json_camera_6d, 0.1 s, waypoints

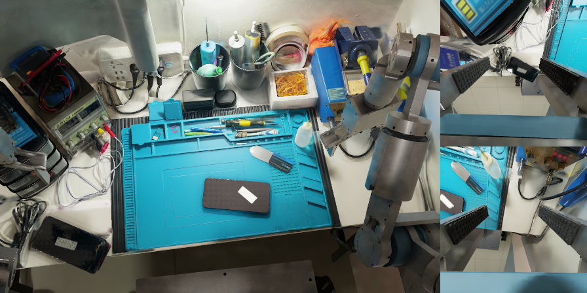R 282 -3 954, 8 36 93, 94 -33 5, 93. L -391 73 879, 2 44 90, 100 -10 3, 92. Camera 1000, 0 -43 -90
{"right": {"position": [0.282, -0.003, 0.954], "rotation": [-0.329, -0.870, 0.367, 0.941, -0.335, 0.050], "gripper": 0.093}, "left": {"position": [-0.391, 0.073, 0.879], "rotation": [-0.097, -0.892, 0.441, 0.995, -0.095, 0.026], "gripper": 0.092}}

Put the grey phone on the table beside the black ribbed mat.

{"right": {"position": [0.075, 0.063, 1.012], "rotation": [-0.961, -0.251, 0.114, 0.275, -0.886, 0.372], "gripper": 0.093}, "left": {"position": [-0.391, 0.073, 0.879], "rotation": [-0.097, -0.893, 0.440, 0.995, -0.095, 0.026], "gripper": 0.092}}
